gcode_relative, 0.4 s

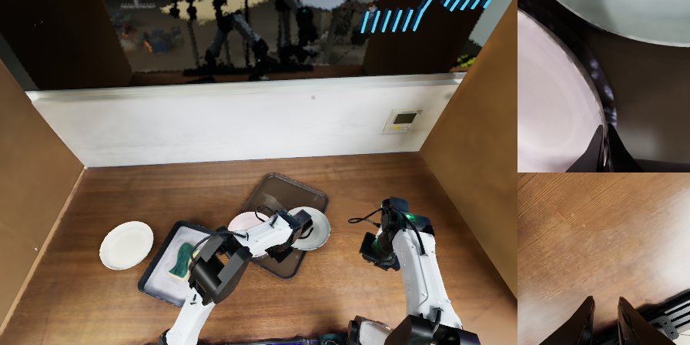R 194 -318 151, 5 -5 -100, -57 -82 1, 19. L 296 -27 29, 20 24 -95, -74 -60 -31, 3. Camera -69 26 889, 65 -3 -76, -6 -100 -1

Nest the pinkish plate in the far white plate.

T1 G91 G1 X0.0 Y0.0 Z0.0 A0.0 B0.0 C0.0 S19.6
T2 G91 G1 X0.5 Y14.9 Z41.7 A-0.2 B-0.6 C1.0 S0.0
